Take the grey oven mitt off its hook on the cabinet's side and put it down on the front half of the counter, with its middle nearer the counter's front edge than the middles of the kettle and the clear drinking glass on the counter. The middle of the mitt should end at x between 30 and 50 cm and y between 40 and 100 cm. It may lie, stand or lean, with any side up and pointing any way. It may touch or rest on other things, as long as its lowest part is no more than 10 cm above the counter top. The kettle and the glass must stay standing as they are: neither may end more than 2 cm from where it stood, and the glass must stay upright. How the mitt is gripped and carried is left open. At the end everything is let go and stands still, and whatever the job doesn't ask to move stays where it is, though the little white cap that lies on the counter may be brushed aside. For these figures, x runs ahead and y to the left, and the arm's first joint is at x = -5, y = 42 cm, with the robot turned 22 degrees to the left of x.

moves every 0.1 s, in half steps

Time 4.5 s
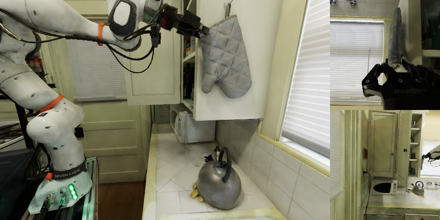C514 R541463385593537504495501600054e369463372

R526494499502500494500
R516492499502500494500
R510488498502500494500
R506488498502500492500
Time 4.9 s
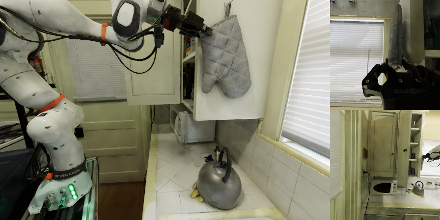C514 R543463385593537504495501600054e372462372

R504490498502500492500
R504492498502500494500
R502496498502500496460
R502498498502500496460
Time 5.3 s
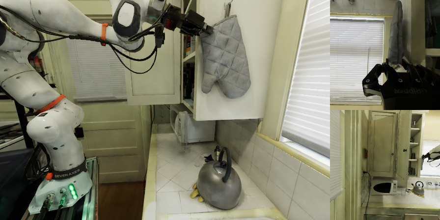C514 R543462385594535504495501600052e372462372

R500500498502500498460
R498502500502500498460
R498502500502500500460
R496502500502500500460
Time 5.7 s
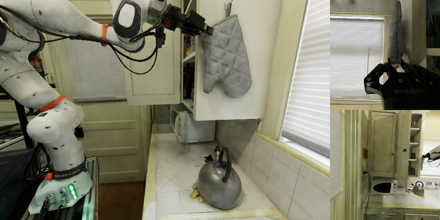C514 R544462385594534504495501600040e373462372

R496500500502500500460
R496500500502500500460
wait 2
R496500502
R496500502
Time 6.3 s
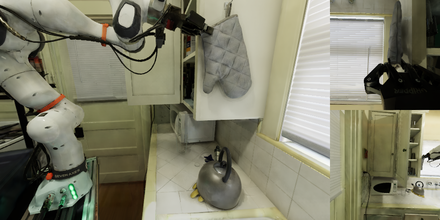C514 R544462385594534504495500600040e373462372

R496500502
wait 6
R500490500
R502478500
R502470498
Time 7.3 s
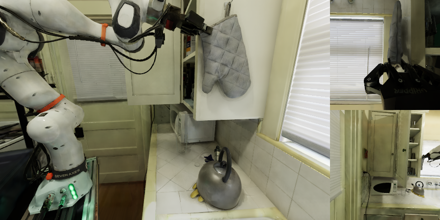C514 R543461385594534505495499600040e372462372

R506460494
R509462484
R509466476
R509474468
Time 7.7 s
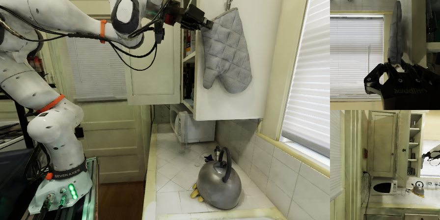C514 R543457383594532505495498600040e372462371

R509482462
R509488456496500504490
R510490452494500504490
R510492448494498504490
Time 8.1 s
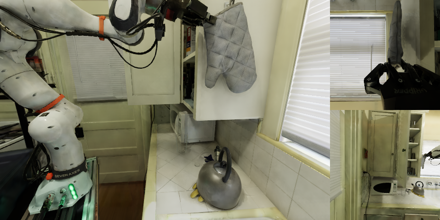C514 R544456377594532504496498600040e372462369

R510492446494498504490
R507492462496498504490
R505490478496498504490
R504490494496498504490
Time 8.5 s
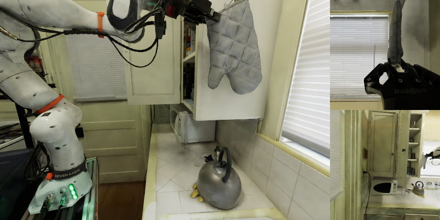C514 R544456371594533504496498600040e373463366

R504490500496498504490
R504490498494498504490
R504490498494498504490
R504490496
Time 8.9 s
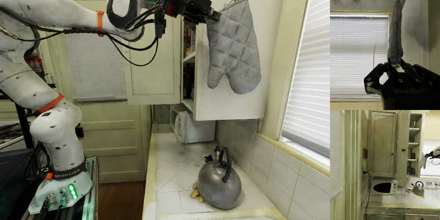C514 R544455372594534505495499600040e373463366

R504492498
R504498498
R504502498
R506504498
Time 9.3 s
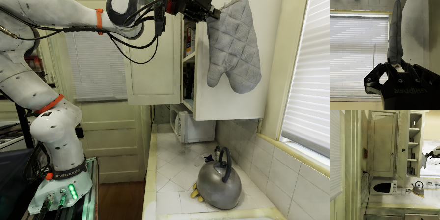C514 R544455371594534505495500600040e373463366

R506502500
R504502500
hold
hold
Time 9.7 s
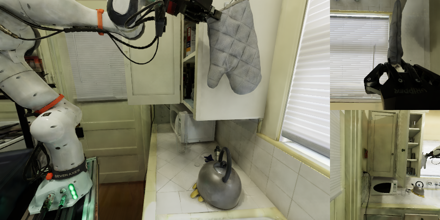C514 R545455371594535505495500600040e374462366

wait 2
R492510486
R485522469
R470548443
R452572424502500498490
R431600414512496502490
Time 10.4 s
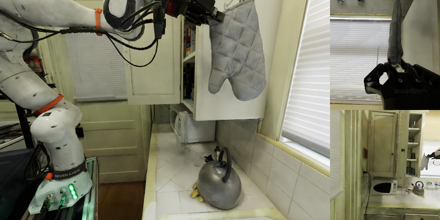C514 R543461362593536503497500600040e372464363

R415620411520492507490
R403636421528488511490
R396644433534484513490
R393656454540480515490
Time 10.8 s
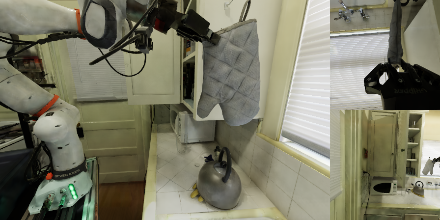C514 R534480344590542508497488599040e363470353

R395660470545478518490
R396662495549478520490
R400662511551476522490
R405662529555476522490
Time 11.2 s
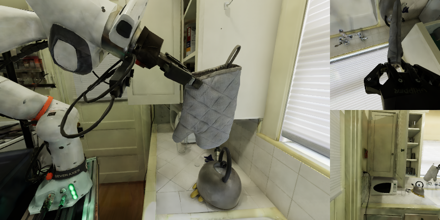C514 R521506337583550525493465593040e353481342

R411660541557478522490
R420658559557478522490
R426654572557478522490
R433650588559478522490
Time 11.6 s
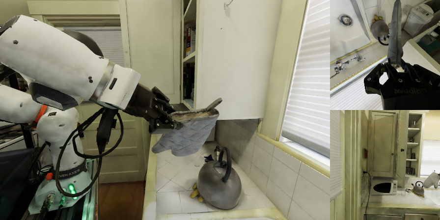C514 R511530340573553543493443582040e348489335

R441646596559480524490
R448642606559482524490
R454638615557482524490
R460632623555482524490
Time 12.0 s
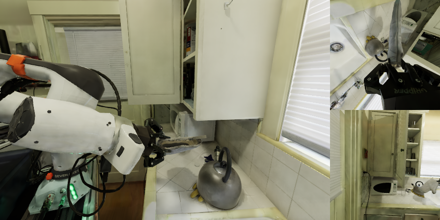C514 R503555351562548562497422562040e350495328

R466630629553482524490
R474626633551484522490
R477624637549486522490
R487622640543488517490
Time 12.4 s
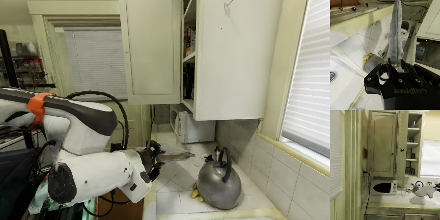C514 R498579369549537579506408540040e361502315

R495618642540492515490
R503614642534494511490
R509610642528496509490
R516596629520500503490
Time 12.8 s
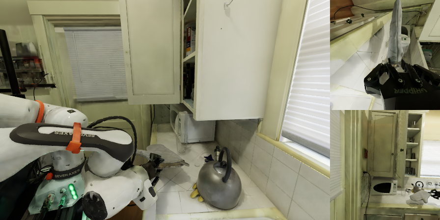C514 R496600388542531585512405529040e377514304

R522584615516502499490
R525566595512504496490
R525552579510504496490
R524538565510504496490
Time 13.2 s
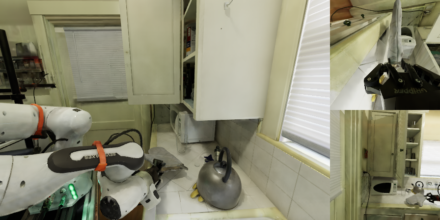C514 R498614400541530586513405527040e390529298

R522528555508504494490
R520520547508504494490
R519514541506504494490
R517508537506504496490
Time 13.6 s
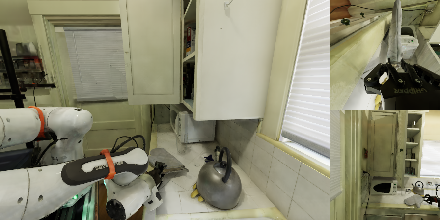C514 R499620404542528587513404525040e395537297

R515506533504502496490
R513502526
R509498520
R507496516
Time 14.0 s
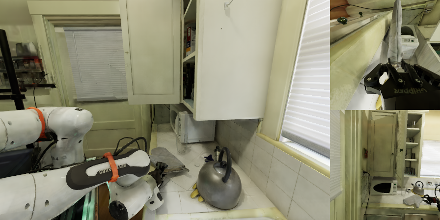C514 R500621406542527587514404523039e396540297

R506494514
R506492514
R506492514
R504494514
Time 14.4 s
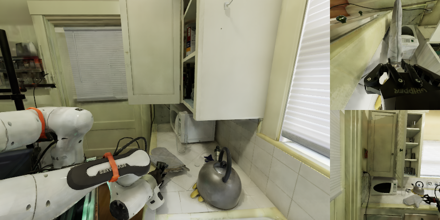C514 R501621407542526587512404523039e396541297

R502494510
R498496508
R498496504
R496496500
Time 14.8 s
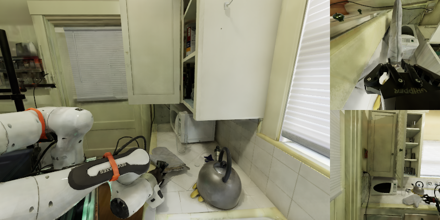C514 R501621408543526586511403524039e396543297

R496496498
R496496498
R496496498
R496496498
R496498498
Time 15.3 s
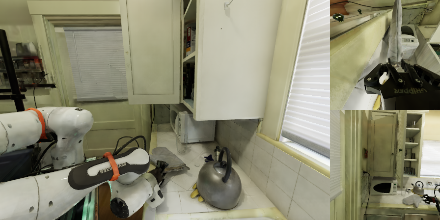C514 R501621408543526586511403523039e396543297

R496498498
R496496498
R496496498
R496496498500500500524
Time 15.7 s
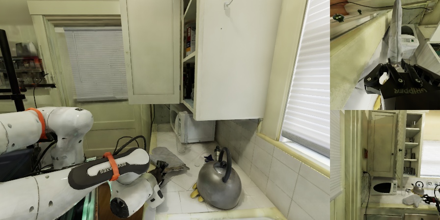C514 R501621408543526586512403523039e396543297

R498496498500500500524
R498496498500500500524
R500498498500500498518
R495498484500500498509
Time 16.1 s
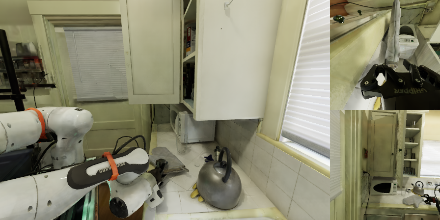C514 R501621408543526586512404523063e395543297

R489500472
R479498457
R472498451
R462494439
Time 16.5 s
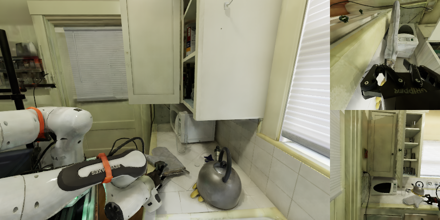C514 R500620403544526586512404523064e392540297

R454490430
R454462432
R456436437e431398524
R467412459500496500524e441394528
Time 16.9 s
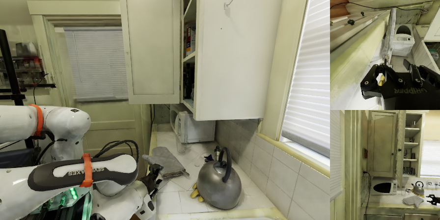C514 R495615392545525586511403522065e380531299

R477398477500496502524
R484412493498494504522
R488430502500494504512
R492458504
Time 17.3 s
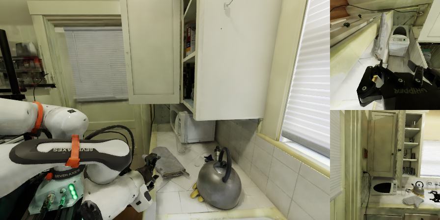C514 R492603390544526586511404524088e374520302

R496476502
R502486498
R504488498
R506488496
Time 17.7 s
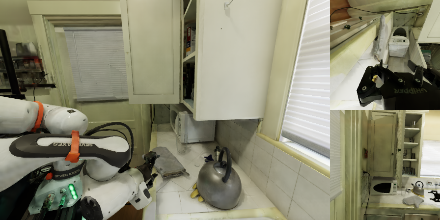C514 R491602391543527586512404524088e374517303

R508488496
R508490494
R506494494
R504498494
